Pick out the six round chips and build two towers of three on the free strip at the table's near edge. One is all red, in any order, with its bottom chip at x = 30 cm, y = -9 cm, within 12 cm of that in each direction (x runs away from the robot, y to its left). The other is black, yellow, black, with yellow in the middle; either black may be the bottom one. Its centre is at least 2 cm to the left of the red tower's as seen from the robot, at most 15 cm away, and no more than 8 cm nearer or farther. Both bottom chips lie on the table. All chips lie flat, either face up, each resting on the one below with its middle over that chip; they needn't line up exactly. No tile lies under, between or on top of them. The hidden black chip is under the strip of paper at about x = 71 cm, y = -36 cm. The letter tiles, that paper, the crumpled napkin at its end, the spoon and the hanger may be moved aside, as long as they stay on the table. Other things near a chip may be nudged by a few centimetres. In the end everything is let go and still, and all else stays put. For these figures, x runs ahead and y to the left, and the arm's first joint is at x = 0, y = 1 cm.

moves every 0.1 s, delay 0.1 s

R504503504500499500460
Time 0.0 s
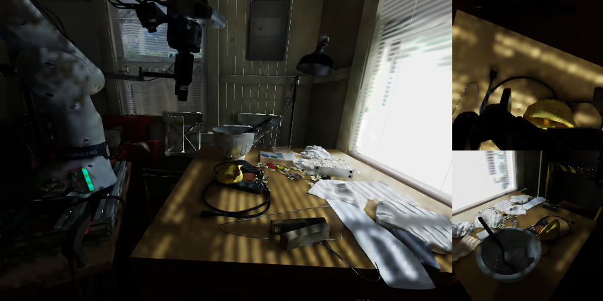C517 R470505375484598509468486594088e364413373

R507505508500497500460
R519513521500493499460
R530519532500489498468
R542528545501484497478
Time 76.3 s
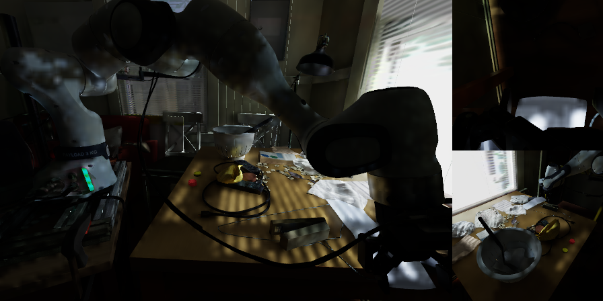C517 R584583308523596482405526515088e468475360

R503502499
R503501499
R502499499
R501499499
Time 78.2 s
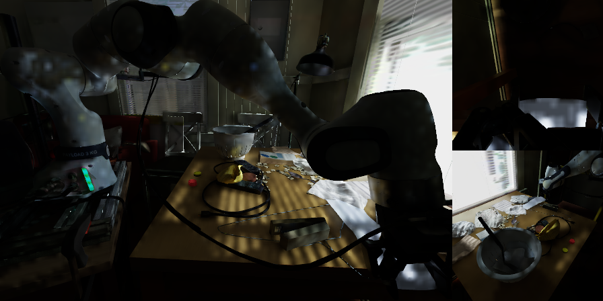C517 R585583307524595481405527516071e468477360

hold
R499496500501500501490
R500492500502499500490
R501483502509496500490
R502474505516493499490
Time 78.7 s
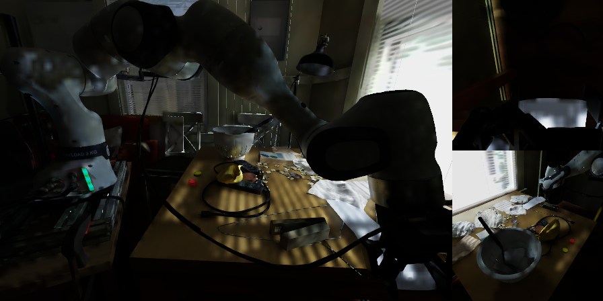C517 R585583307525595481405528516071e468476359

R503460510523490498490
R503449513529487498490
R504436520528486498490
R505428525527486497490
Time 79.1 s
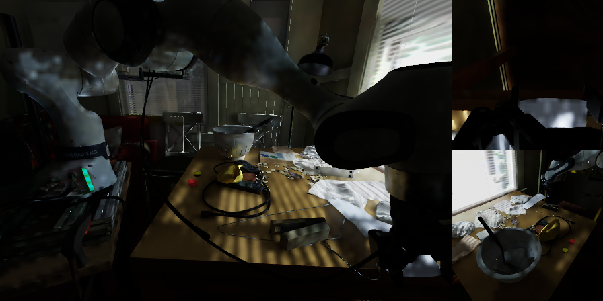C517 R585574309527596501405526515071e465474353

R506422530523488497490
R506420533520490497490
R505418532516492497490
R504418530513493498490
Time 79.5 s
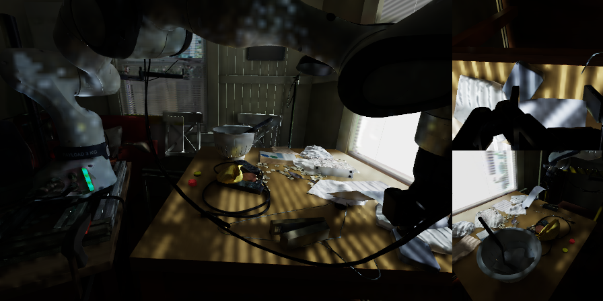C517 R587553315528593522404526512071e461469348

R501424527511494498490
R500431524509495498490
R499447520508496499490
R498460517506497499490
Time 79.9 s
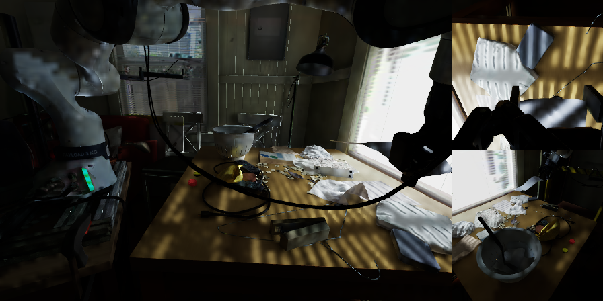C517 R589533321529591529404527510071e460463349

R498475512506498500490
R498484509505498500490
R498489508505498500490
R499490507505498499490
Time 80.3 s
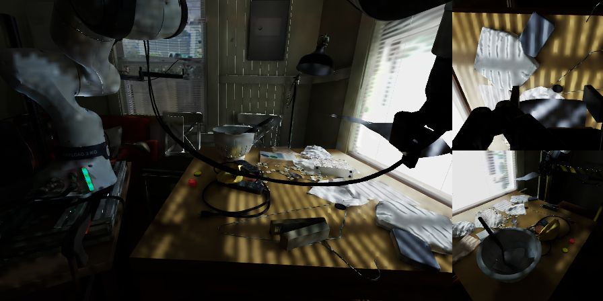C517 R589527323528591530404527510071e459461350

R499490507505498499490
R499490507505498499490
R499491505504498499490
R499494502
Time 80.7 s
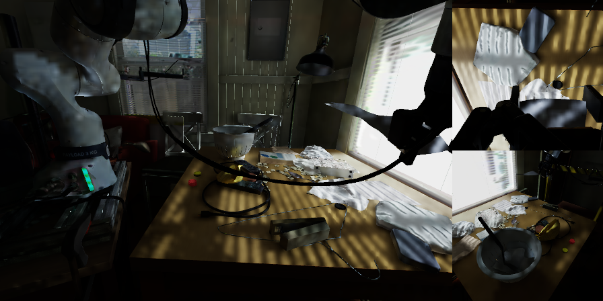C517 R589526325528590533404526510071e459461350

R500497500
hold
hold
R501502500
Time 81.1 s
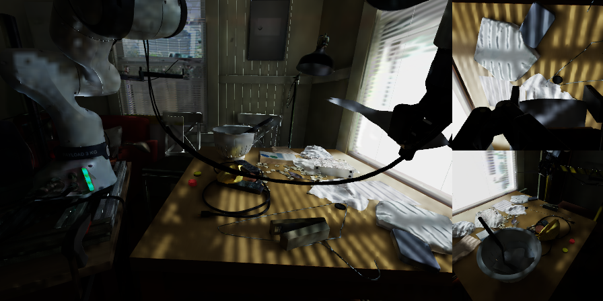C517 R588524325528589535404527510071e459461350

R501502500
R501502500
R501502500
hold
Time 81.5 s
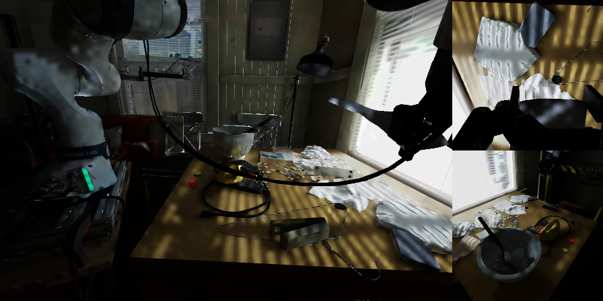C517 R588524325528589535404527509071e459461350

hold
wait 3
R503506497498504500490
R505512495497507500490
R508529489496513501490
